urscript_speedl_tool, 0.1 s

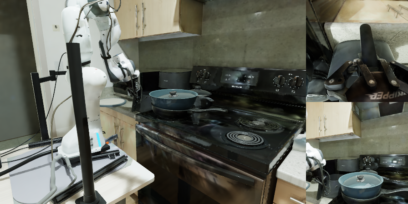R -115 292 1282, 32 90 29, -66 0 75, 35. Camera 355, 0 24 97, 100 0 0

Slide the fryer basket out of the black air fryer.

speedl(in_tool([0.010, 0.000, -0.004, 0.00, 0.00, 0.00]), a=5)
rq_move(50)
